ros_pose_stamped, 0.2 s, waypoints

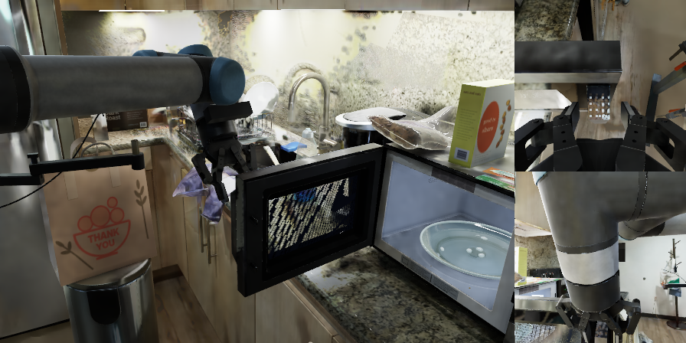R 443 309 242, 16 -51 -85, -96 -29 0, 49. Camera 262 -442 580, 27 89 -36, 96 -29 0
pose: {position: {x: 0.4434, y: 0.3095, z: 0.2423}, orientation: {x: 0.773, y: -0.571, z: 0.223, w: 0.163}}
gripper: {position: 0.0486}

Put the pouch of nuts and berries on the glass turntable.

pose: {position: {x: 0.4400, y: 0.3157, z: 0.2673}, orientation: {x: 0.772, y: -0.572, z: 0.225, w: 0.162}}
gripper: {position: 0.0485}
